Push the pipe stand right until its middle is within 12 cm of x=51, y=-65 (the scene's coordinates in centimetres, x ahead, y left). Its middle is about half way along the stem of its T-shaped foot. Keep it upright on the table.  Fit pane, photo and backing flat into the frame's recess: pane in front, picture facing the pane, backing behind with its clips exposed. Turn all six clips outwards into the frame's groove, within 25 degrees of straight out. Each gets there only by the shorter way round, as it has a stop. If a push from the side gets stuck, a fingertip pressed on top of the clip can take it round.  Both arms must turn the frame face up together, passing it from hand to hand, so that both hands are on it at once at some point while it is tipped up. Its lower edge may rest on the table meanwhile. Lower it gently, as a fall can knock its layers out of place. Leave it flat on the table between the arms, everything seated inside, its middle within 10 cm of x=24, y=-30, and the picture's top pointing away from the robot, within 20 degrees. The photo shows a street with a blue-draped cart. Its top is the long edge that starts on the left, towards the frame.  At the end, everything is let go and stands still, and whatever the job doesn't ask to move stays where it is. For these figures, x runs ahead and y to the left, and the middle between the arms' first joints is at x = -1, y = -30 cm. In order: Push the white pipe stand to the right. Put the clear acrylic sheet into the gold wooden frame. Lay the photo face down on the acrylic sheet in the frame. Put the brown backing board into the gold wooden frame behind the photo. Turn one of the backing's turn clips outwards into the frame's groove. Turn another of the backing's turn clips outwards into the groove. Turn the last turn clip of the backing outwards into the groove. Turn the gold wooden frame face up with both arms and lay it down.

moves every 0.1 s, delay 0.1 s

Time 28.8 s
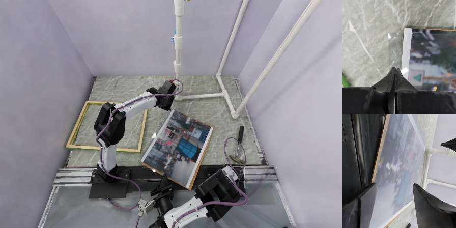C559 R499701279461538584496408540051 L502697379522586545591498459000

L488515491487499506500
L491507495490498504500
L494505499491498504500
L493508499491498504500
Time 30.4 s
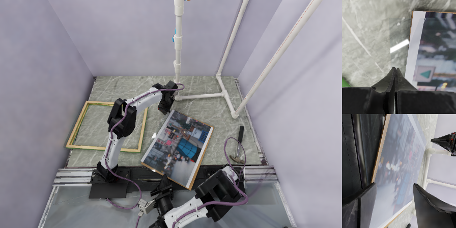C559 R499701279461538584496408540051 L498707376512597523592498460000

hold
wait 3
L502510500499500500500
L503519501497500500500
L502527500496500501500
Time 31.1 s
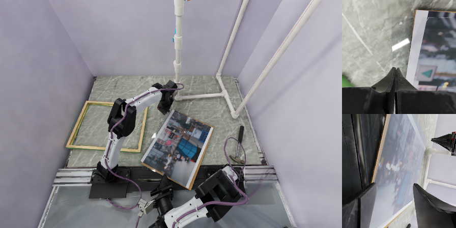C559 R499701279461538584496408540051 L497708376511597522592499460000

L502531500496500502500
L500526498496500502500
L498519496497500502500
L496519493496500502500
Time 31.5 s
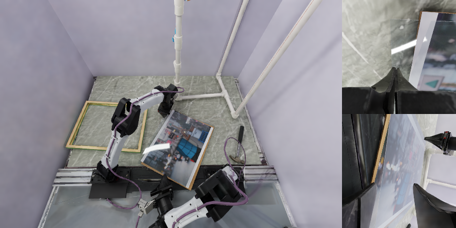C559 R499701279461538584496408540051 L497715375508598518592500461000

L495522492495500503500
L495522491495500503500
L494524490494500504500
L493525489494500504500
